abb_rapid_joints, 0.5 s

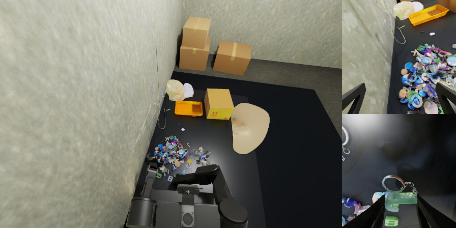R joints -47 4 119 -68 119 12 -41, 284 53 50, 4 17 -99, -96 26 1, 43. L joints -5 -11 -6 104 -6 -1 -32, 434 222 281, 92 0 -40, -13 -95 -29, 99. Camera -53 69 1472, 62 3 -79, 5 -100 0
T_ROB_R: MoveAbsJ [-47.3,3.9,118.8,-68.4,118.6,11.6,-41.2], vmax, fine, tool0;
T_ROB_R: g_MoveTo 43.5;
T_ROB_L: MoveAbsJ [-5.0,-11.3,-6.1,104.4,-5.8,-1.2,-32.4], vmax, fine, tool0;
T_ROB_L: g_MoveTo 99.2;

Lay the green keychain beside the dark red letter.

T_ROB_R: MoveAbsJ [-47.5,9.0,114.3,-67.2,115.3,13.6,-38.5], vmax, fine, tool0;
T_ROB_R: g_MoveTo 33.0;
